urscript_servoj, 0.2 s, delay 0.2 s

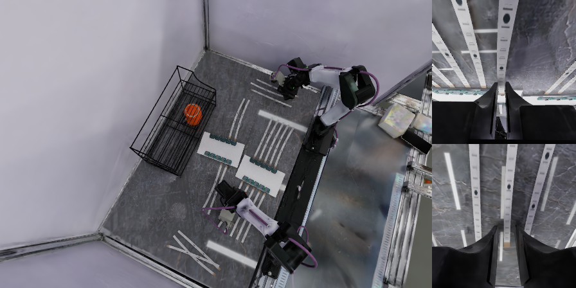R joints -37 89 42 -30 -13 -40, 220 -451 17, 33 4 -94, 8 -100 -1, 22. L joints -23 98 53 -40 9 -112, 257 131 25, -1 -18 -98, 100 -2 0, 8. Camera 305 291 1142, 12 -28 -95, -91 -42 1
servoj([-0.6534, 1.5493, 0.7416, -0.5157, -0.2293, -0.7004]) # right
rq_move(185) # right
servoj([-0.4006, 1.7153, 0.9179, -0.7007, 0.1587, -1.9598]) # left
rq_move(229) # left

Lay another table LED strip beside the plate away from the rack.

servoj([-0.6562, 1.5501, 0.7320, -0.5067, -0.2277, -0.7049]) # right
rq_move(182) # right
servoj([-0.4008, 1.7262, 0.9015, -0.6899, 0.1668, -1.9613]) # left
rq_move(255) # left
